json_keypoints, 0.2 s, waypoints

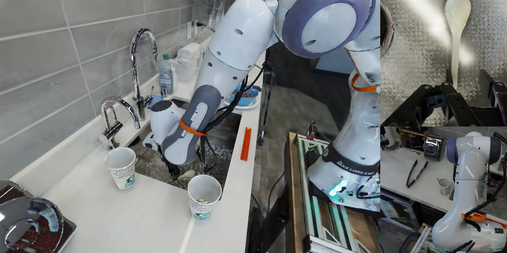R 542 108 56, -9 -6 -99, -74 67 2, 41. Camera 321 553 692, 27 -75 -61, -92 -38 6
{"arm": {"points": [552.6, 116.0, 174.9, 564.3, 87.9, 54.9, 519.5, 128.9, 56.3]}}

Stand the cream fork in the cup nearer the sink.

{"arm": {"points": [556.4, 113.8, 167.7, 566.7, 80.7, 48.9, 521.9, 120.9, 49.1]}}
